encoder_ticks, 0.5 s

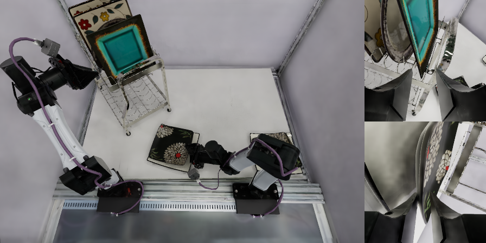R joints 57 93 15 47 -14 -100, 194 1 50, 25 83 -49, 11 48 87, 20. L joints 38 77 95 -35 76 5, 317 346 452, 77 -63 -11, -60 -77 20, 38. Camera -171 15 969, 49 1 -87, 2 -100 -1
2697,3105,2222,2584,1883,913,20,2476,2922,3131,1649,2914,2103,38

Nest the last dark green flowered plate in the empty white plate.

2674,2978,2169,2444,1864,897,20,2476,2922,3131,1649,2914,2103,38
